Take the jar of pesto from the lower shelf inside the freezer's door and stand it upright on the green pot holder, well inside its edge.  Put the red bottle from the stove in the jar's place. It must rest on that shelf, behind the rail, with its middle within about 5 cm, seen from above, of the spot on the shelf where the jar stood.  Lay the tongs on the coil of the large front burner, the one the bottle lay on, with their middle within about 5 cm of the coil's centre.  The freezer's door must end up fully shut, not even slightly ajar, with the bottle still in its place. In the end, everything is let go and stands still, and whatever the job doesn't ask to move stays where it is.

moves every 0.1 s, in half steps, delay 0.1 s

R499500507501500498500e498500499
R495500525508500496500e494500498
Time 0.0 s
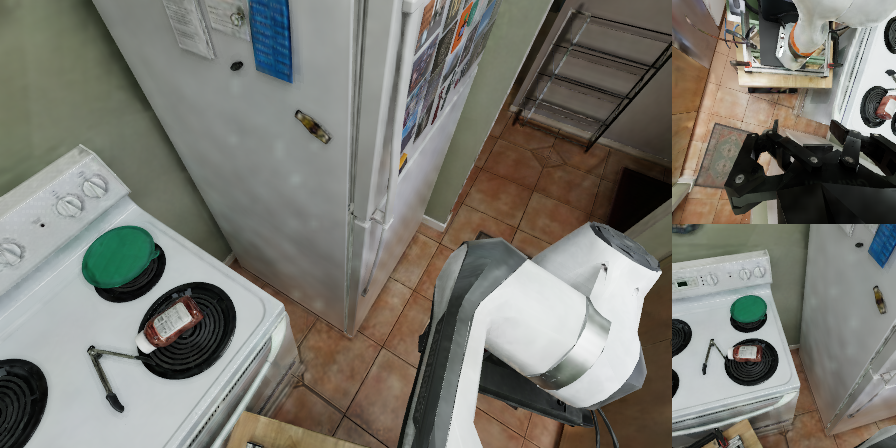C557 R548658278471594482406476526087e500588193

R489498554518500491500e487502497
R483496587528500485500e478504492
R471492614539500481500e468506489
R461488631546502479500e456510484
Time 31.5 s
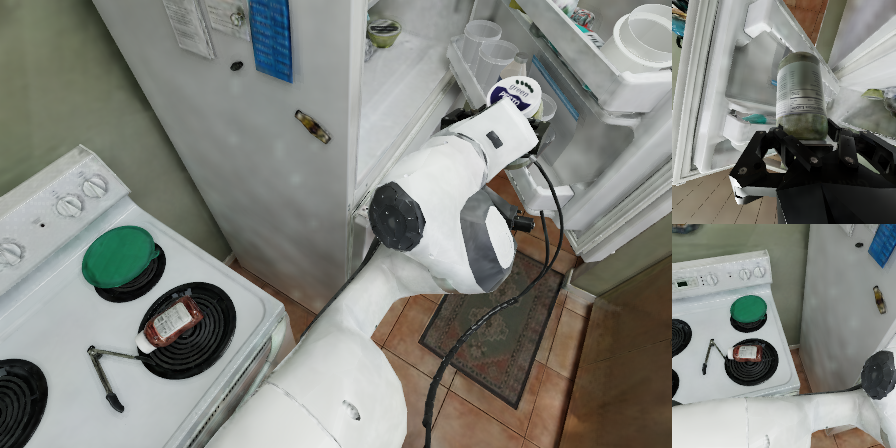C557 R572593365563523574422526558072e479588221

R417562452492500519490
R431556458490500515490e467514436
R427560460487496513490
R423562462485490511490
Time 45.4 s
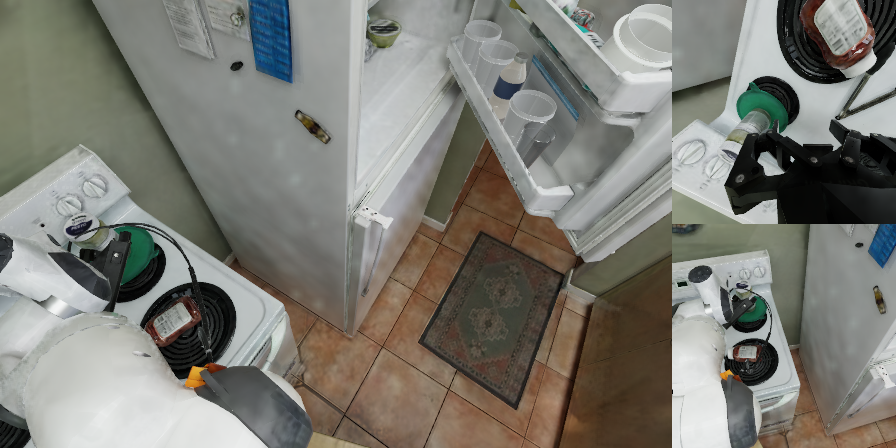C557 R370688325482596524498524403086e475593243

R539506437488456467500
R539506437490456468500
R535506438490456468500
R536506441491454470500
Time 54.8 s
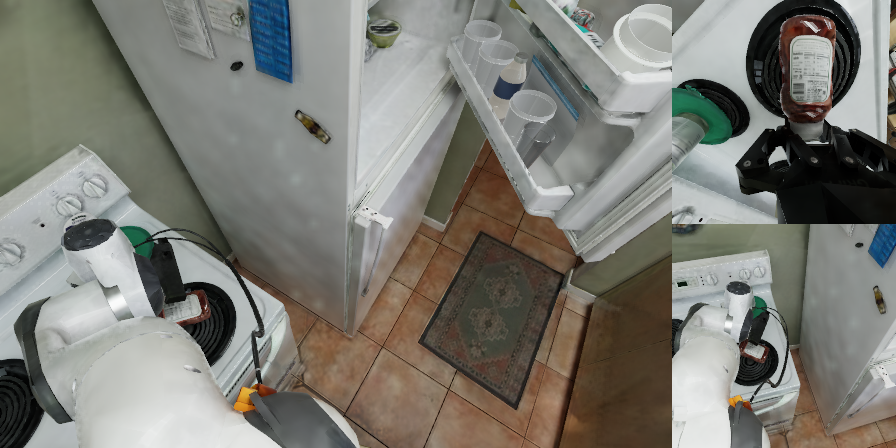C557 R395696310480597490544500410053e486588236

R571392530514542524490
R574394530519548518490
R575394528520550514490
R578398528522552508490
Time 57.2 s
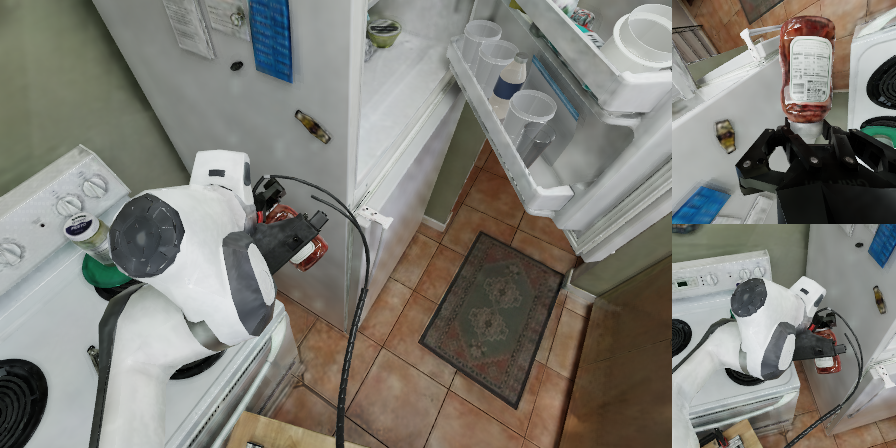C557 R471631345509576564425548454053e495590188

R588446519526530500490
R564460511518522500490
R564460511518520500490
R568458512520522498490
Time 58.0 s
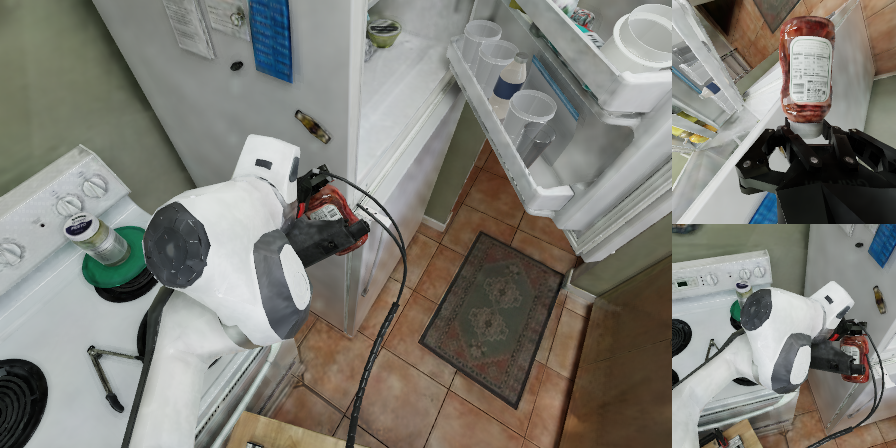C557 R493621351527564572417553484053e486592187

R584450515524524496490
R566458511520520498490
R569458511520520498490
R574456512523522498490
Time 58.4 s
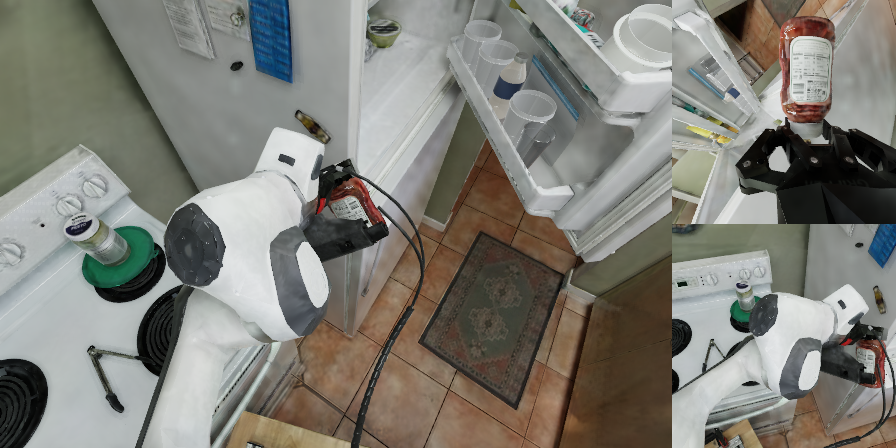C557 R504616353536557574417555498053e481593188

R585450513525524498490
R568458509520520498490
R570458509520520498490e452510523
R575454510523522498490
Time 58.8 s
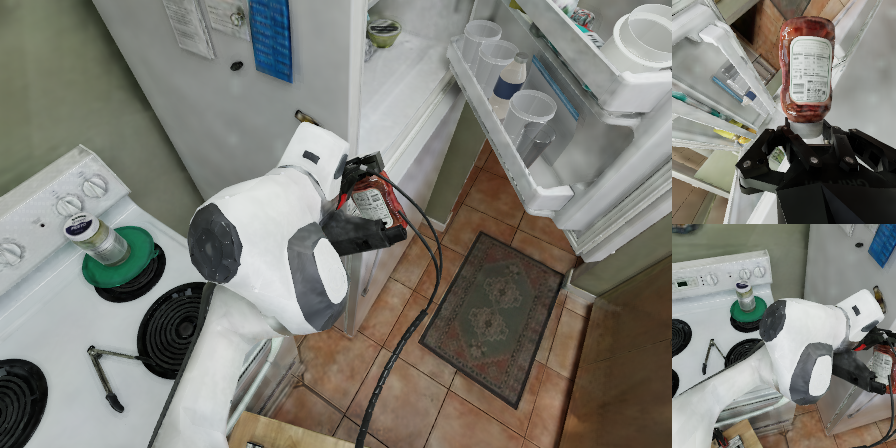C557 R515612356544550575417555512053e476593192

R586446512527524496490
R566454508521518497490
R569454508523518498490
R572450510525520498490
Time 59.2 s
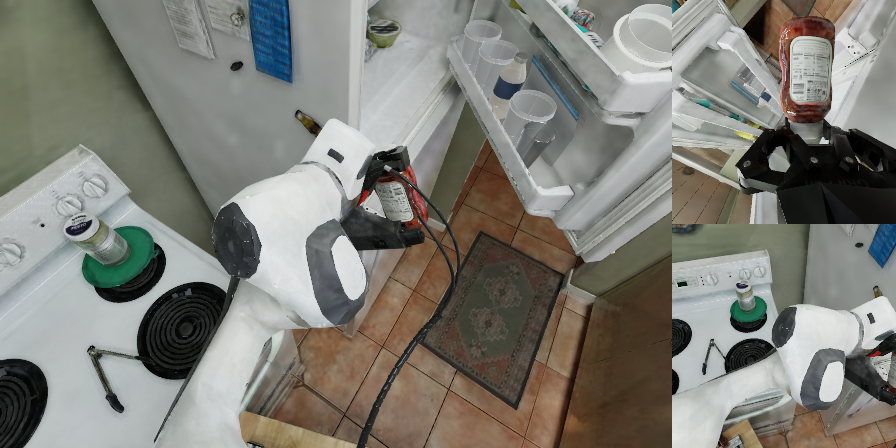C557 R526608358552542574420553526053e470594197

R578446510528522497490
R588444510532524496490
R592442511535526495490
R580444509531524494490
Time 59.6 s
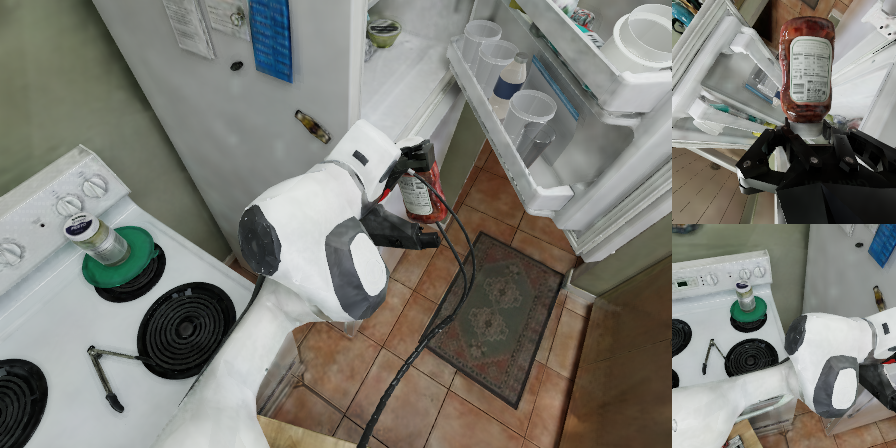C557 R537605359560533573423549541053e464596204

R580442509532524496490
R582436511536526494490
R563438508531520494490
R569438508533522491490
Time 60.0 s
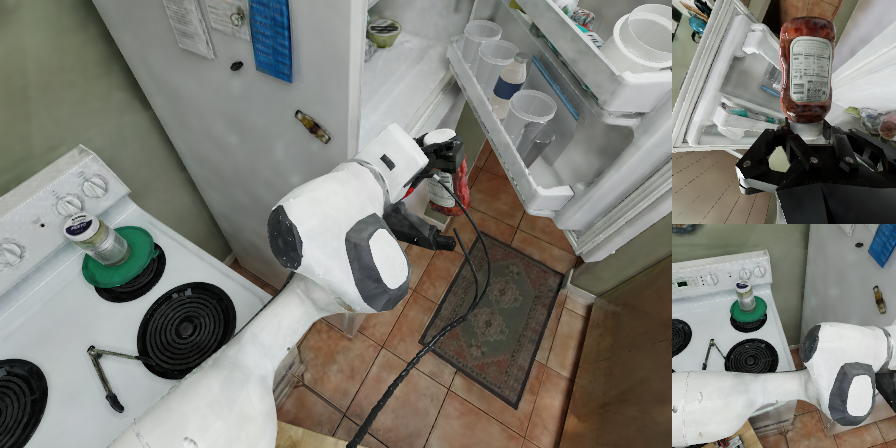C557 R550602361568522569429542556053e457599217

R570436506539524491490
R576434506545526490490
R577434504544528487490
R553440502536522488490
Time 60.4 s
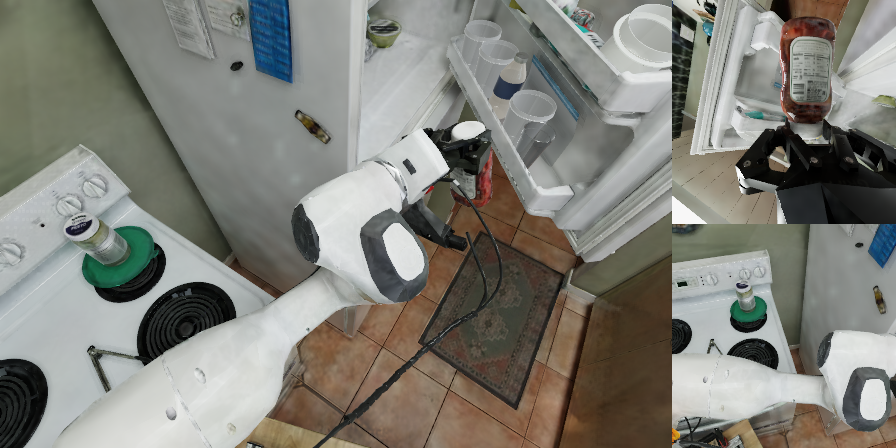C557 R562599362576511564436533570053e450605232

R540440502534518487490
R529440503533516488490
R526438503531514487490
R517440504526512488490
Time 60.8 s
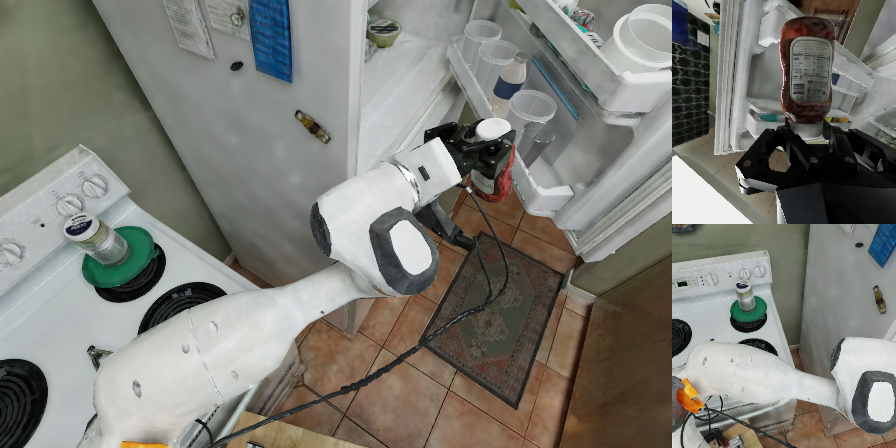C557 R571598362582501557444524580053e446615246

R512442505525510489490
R506444505523508488490
R505444507522506489490
R504444508522506489490
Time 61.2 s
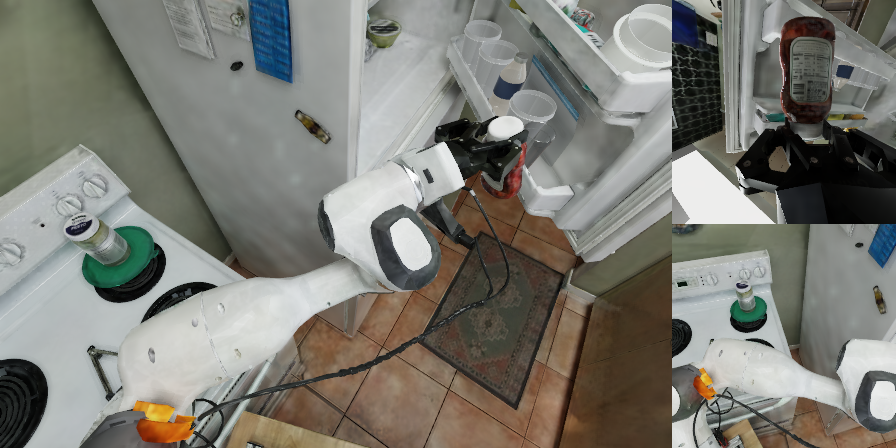C557 R575597362585495552450519584053e445622254

R504444508522506489490
R505444509522506489490
R500446510519504490490
R492448509516502490490
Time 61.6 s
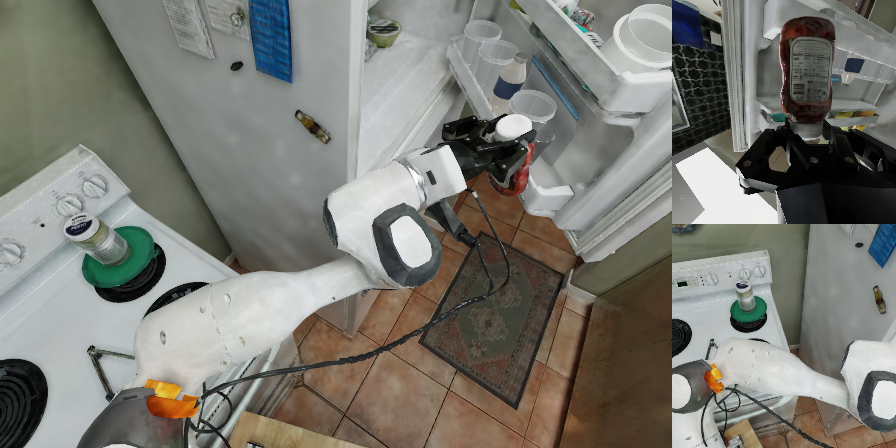C557 R578596361587491548453515587053e445626259

R487450510512500492490
R482450509509498492490
R482452509511498493490
R484452510511498493490
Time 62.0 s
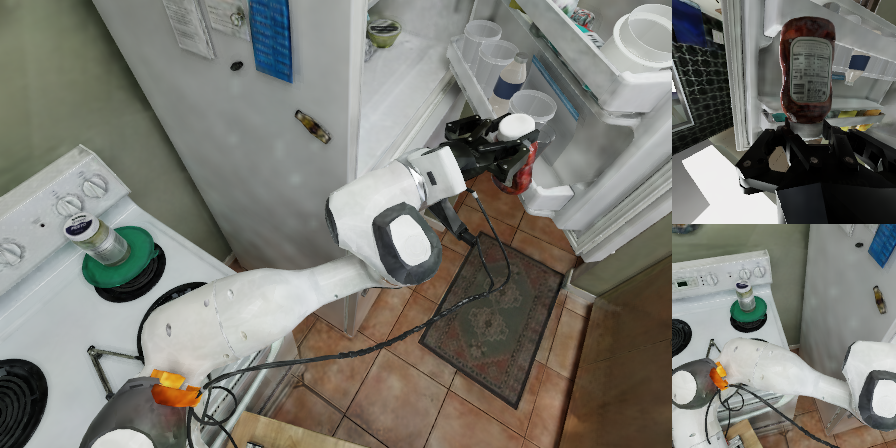C557 R579596362588488547455513588053e445629261

R486456507508498494490
R492468504504500495490
R497480497
R500492497
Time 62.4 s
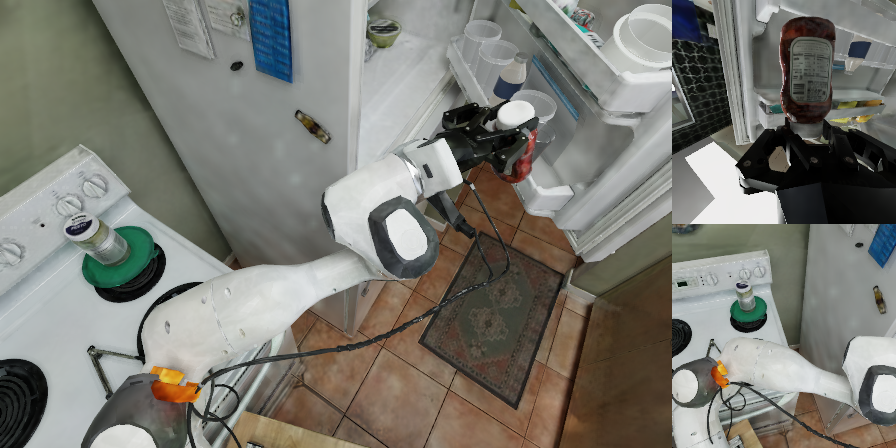C557 R577590363587484547454511588053e445630262

R503500497
R503502497
R501504498
R501504498
R501504498
R501504498
R501504498
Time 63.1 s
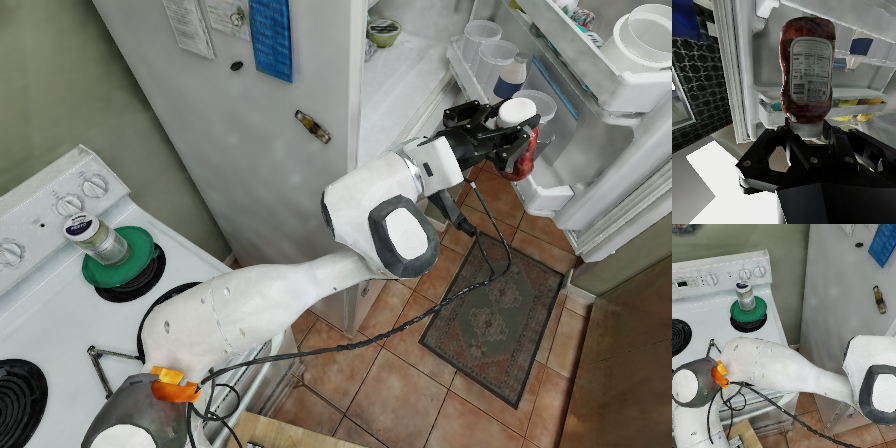C557 R577589363587484547454511588053e445630262

R501504498
R501504498
R501504498
hold
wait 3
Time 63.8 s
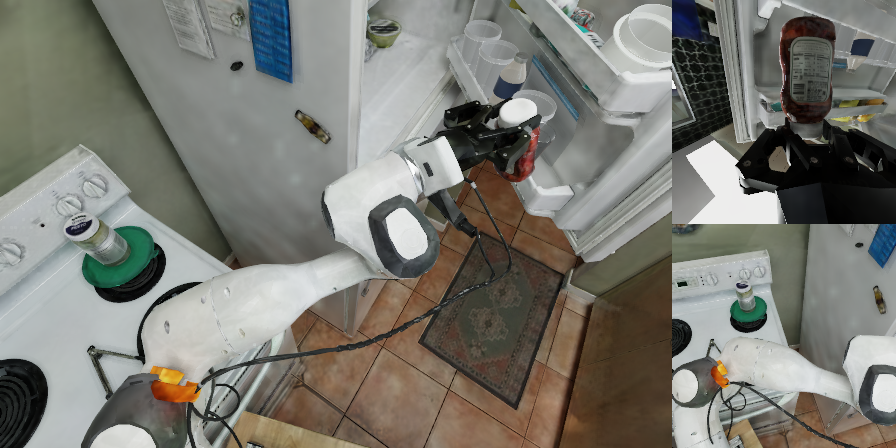C557 R577590363587484547455511588052e445631263

R523502506505506497490
R549502512512512495490
R572506520517520488490
R584506528521524481490
R584516530522526477490
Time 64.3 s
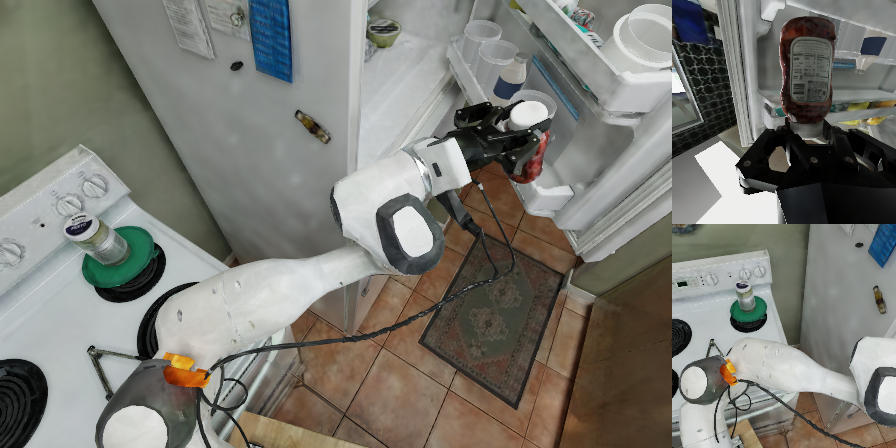C557 R584591363589483541459508591053e448635268

R579526529522528474490
R578534528517526483490
R576536527515522492490
R551522524511514496490
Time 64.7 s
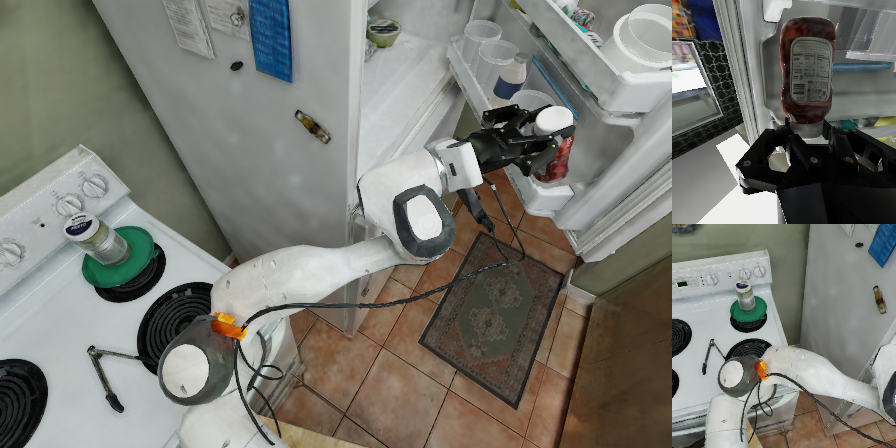C557 R597596365593474527473503596052e456650282

R546514520506508508490
R553518515505506519490
R554518513503502528490
R557520513503502534490
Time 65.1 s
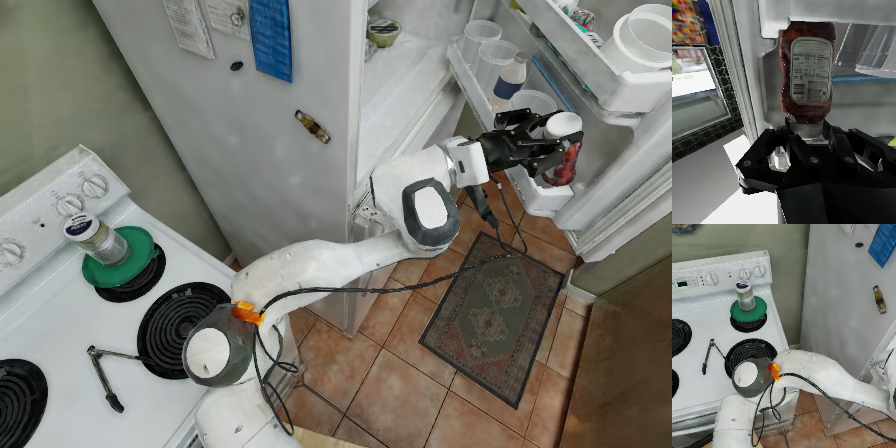C557 R605601367595476521479501598052e462653287

R554516513498500537490
R547514515497498539490
R541514516495496537490
R536514517495496537490
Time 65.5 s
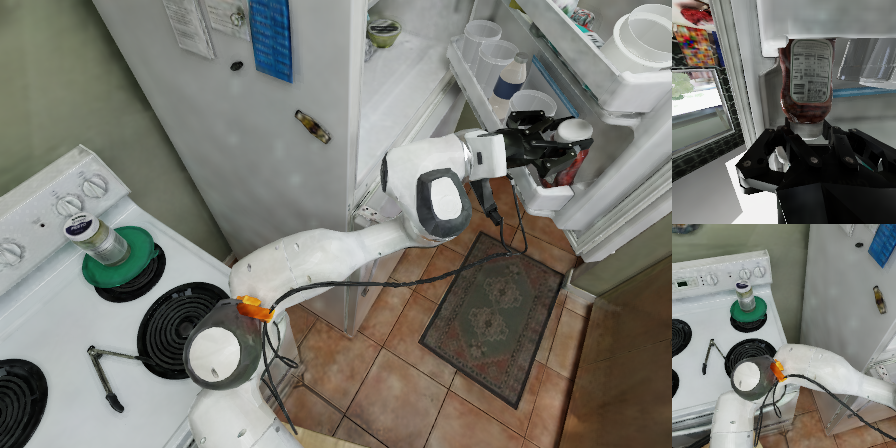C557 R611605368598491519481497598052e465641285

R531524516493496536490
R526528516495496535490
R518524515495494527490
R511520515496494517490
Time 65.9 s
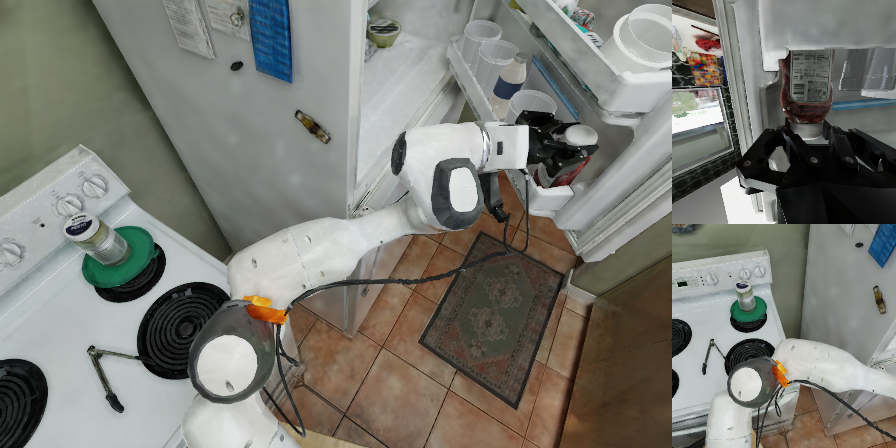C557 R616610368598508518482496598052e468629282

R507516514497496510490
R505516512496496507490
R504514511498498506490
R504512511
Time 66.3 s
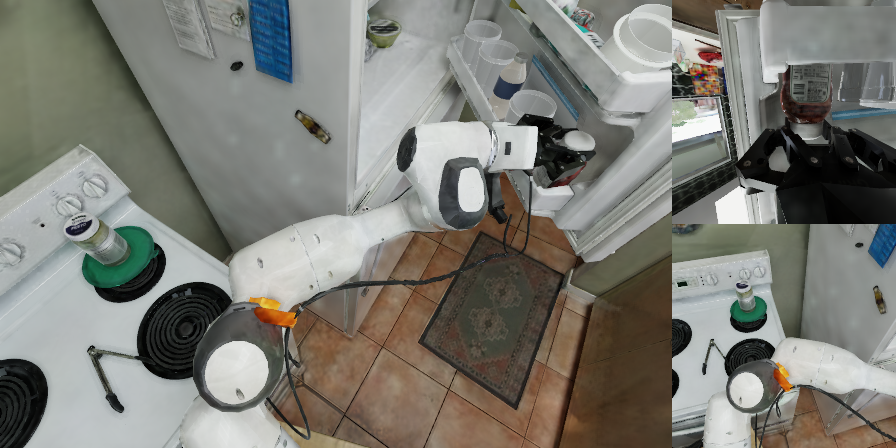C557 R617614369597515520481495598052e470625280

R504508508
R505508507497498503490
R506504505
R507502504
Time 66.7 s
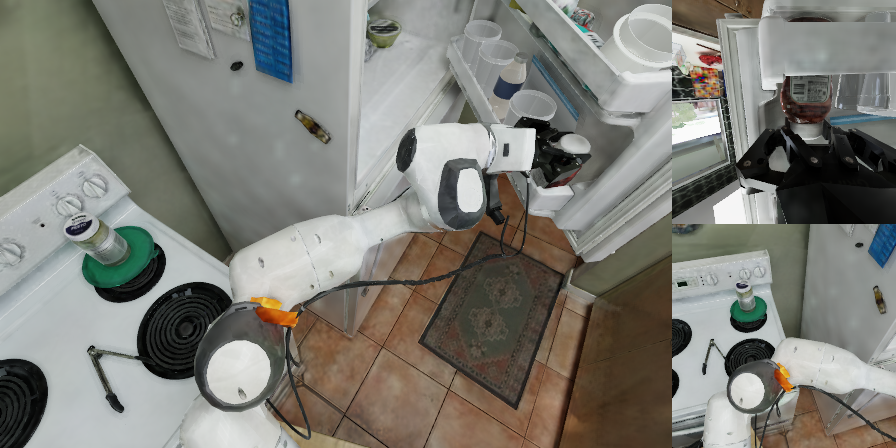C557 R617616369597517520481495598052e471624280

R506500505
R506500505
R506500505
R505500504
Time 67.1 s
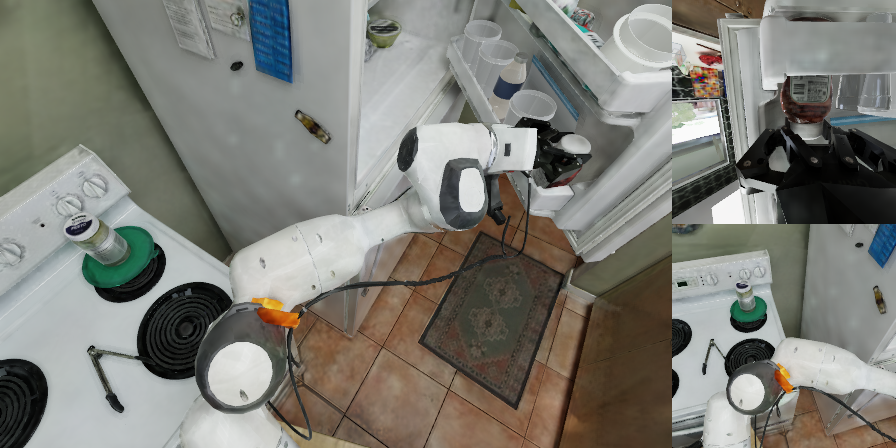C557 R617616369596517520480496598052e471623280

R505500504
hold
hold
hold
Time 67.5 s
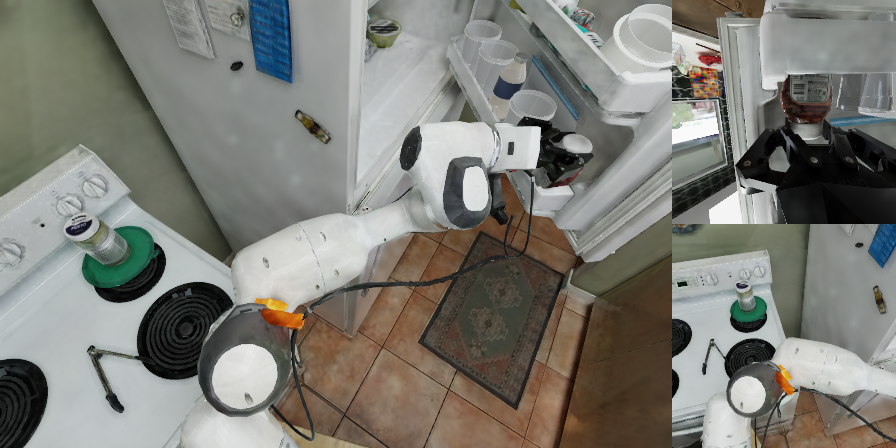C557 R618616370596518520480497598052e472622279

hold
hold
hold
hold
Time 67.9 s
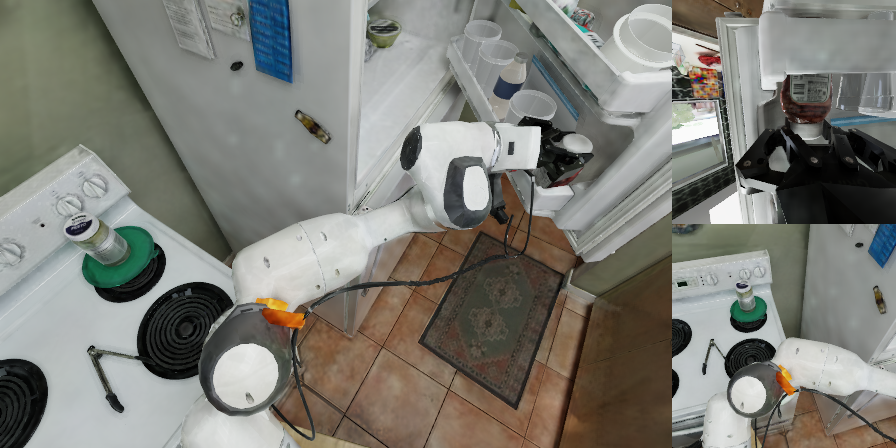C557 R618616370596518520480496598052e472622279

R497500500501500498519
R497500500501500498519
R497500500501500498519
R498498499500500497512
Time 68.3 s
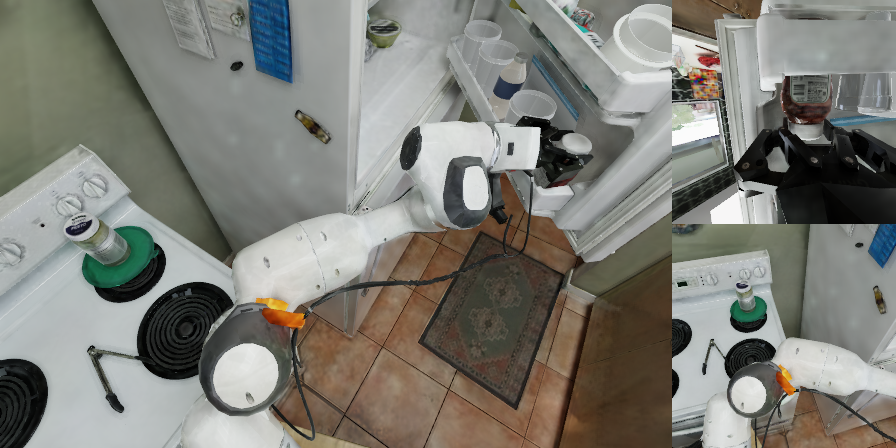C557 R618617370596518521480495598063e472622279

R500496497
R500494497
R500494497
R501494496
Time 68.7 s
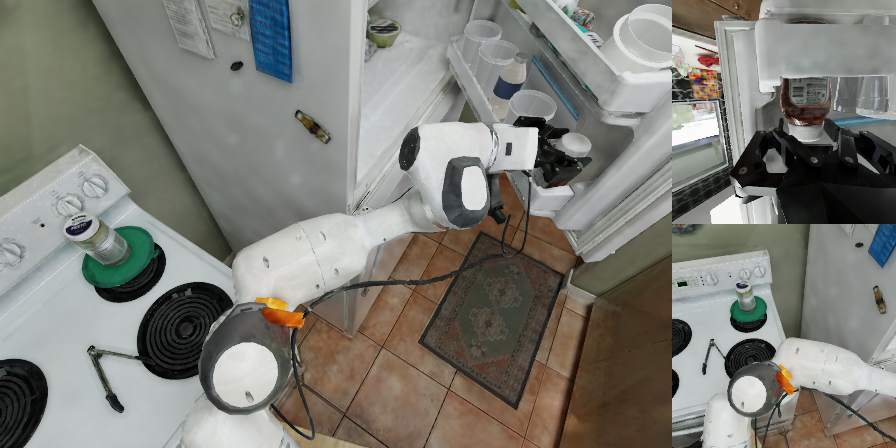C557 R617617370596518521480495598071e472622280

R501494496
R501494496
hold
hold
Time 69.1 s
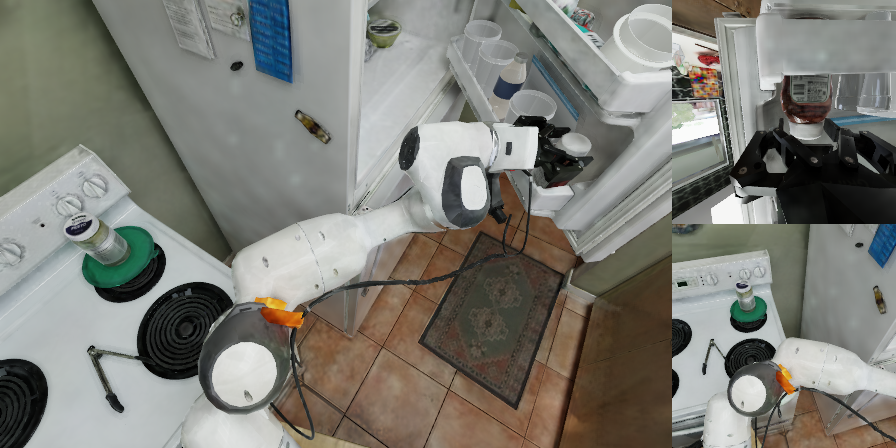C557 R617616370596517520480496598071e472623280

R472496493
R443490487
R443492487
R428488477498496509500
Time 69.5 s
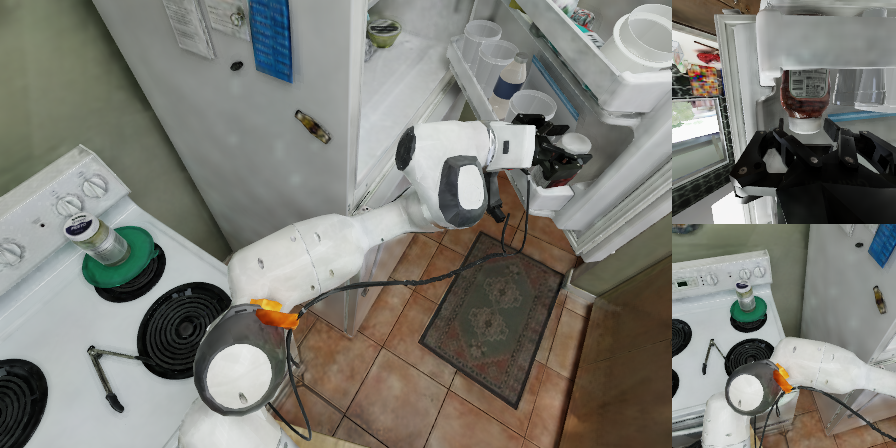C557 R615614370596516521479496598071e470623279

R426486464494494513500
R431486458492494516500
R439494455487486525500
R450504456484482531500
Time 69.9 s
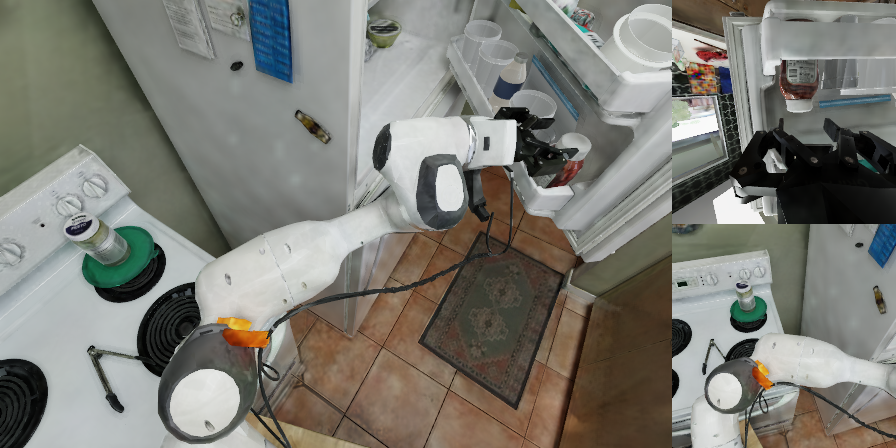C557 R604608367596515524477495597071e463620272

R464512459482478534500
R476522470482480532500
R482530478483480530500
R484534484483482527500
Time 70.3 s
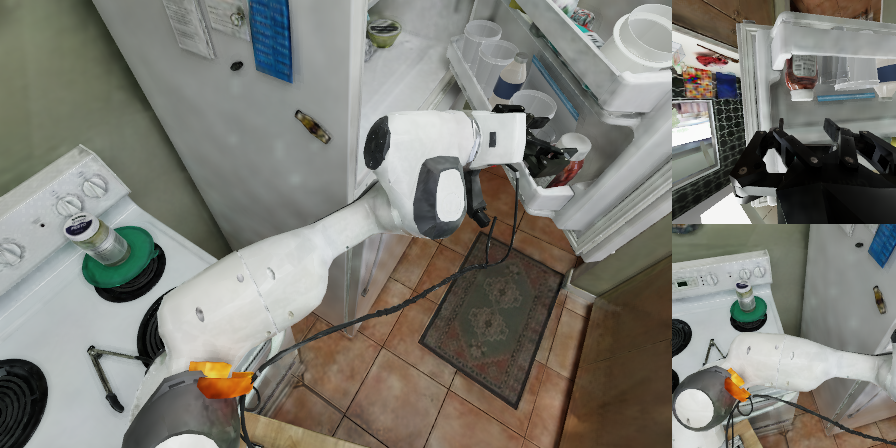C557 R598603361592524530470496595071e461611260

R483534486482484524500
R483532489482486522500
R483532489483486520500
R483532489483486520500
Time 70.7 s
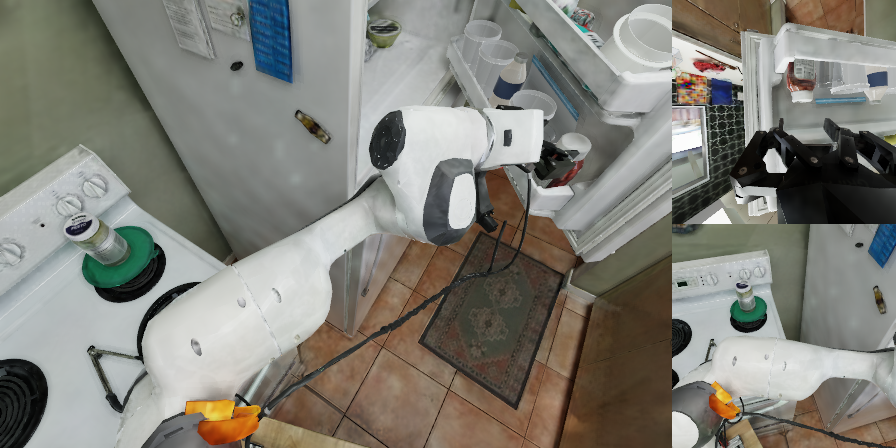C557 R596602359588532535465496593071e463604252

R486532489482486519500
R488534493483488517500
R493536496486490514500
R494540501487494513500
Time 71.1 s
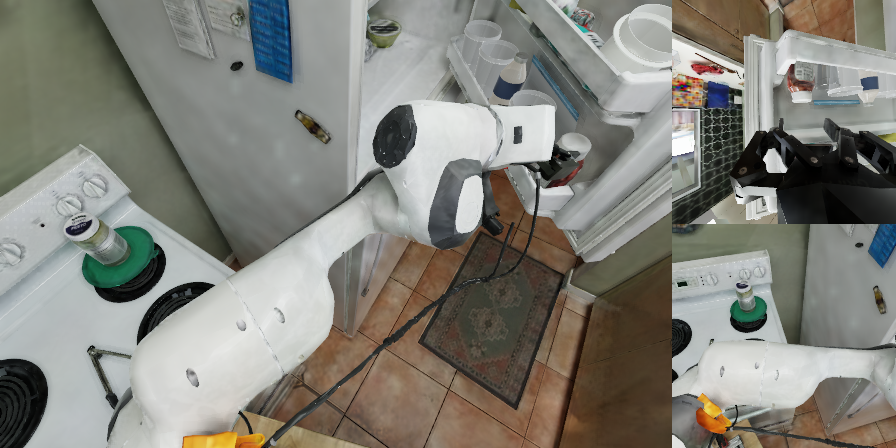C557 R594601357585537537461497592071e464600247

R496540502487494510500
R496538502488496508500
R496536502488496508500
R497530503491496508500
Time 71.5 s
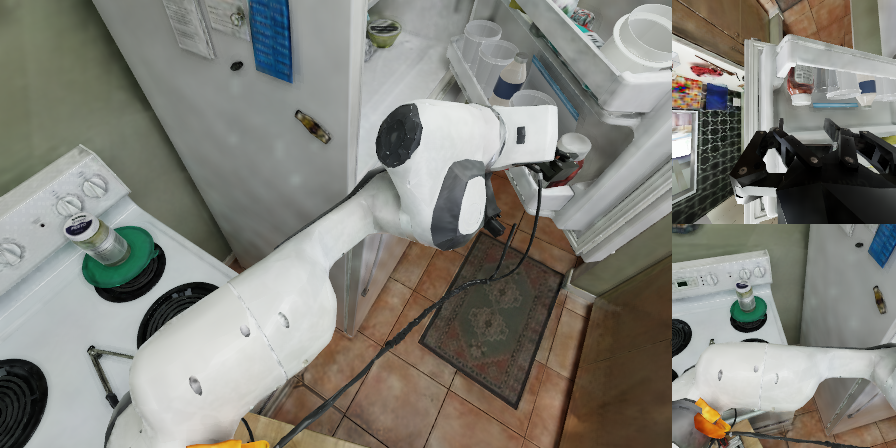C557 R594602357584539538460498592071e465599246

R500520503493496505500
R500512503
R502504501
hold
